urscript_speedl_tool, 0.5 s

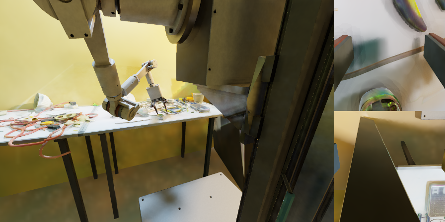R 561 -58 751, -1 100 0, -95 -1 -31, 78. L -36 276 874, 30 95 12, 95 -30 -3, 60. Camera 302, 0 30 95, 100 0 0

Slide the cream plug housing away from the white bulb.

speedl(in_tool([0.000, 0.000, 0.000, 0.00, 0.00, 0.00]), a=5) # right
rq_move(0) # right
speedl(in_tool([-0.106, -0.004, -0.061, 0.48, -0.16, -0.25]), a=5) # left
rq_move(60) # left
